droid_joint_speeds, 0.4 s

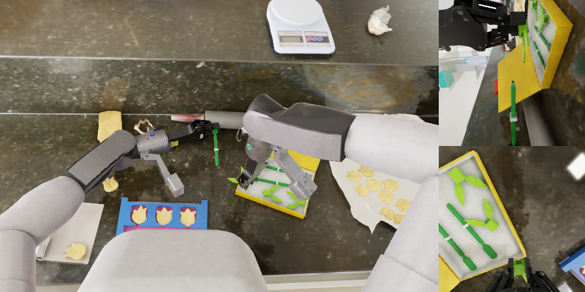R joints 123 32 -135 -95 -52 -65 8, 413 -158 68, 1 2 -100, -66 75 1, 14. L joints -59 18 80 -47 42 -38 27, 572 -86 86, 31 -95 0, 5 2 -100, 2. Camera -7 11 846, 56 -11 -82, -6 -99 9

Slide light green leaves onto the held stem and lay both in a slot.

[0.26, -0.33, -0.31, -0.05, 1.40, 0.46, 0.81, 1.00, 0.00, 0.00, 0.00, 0.00, 0.00, 0.00, 0.00, 1.00]
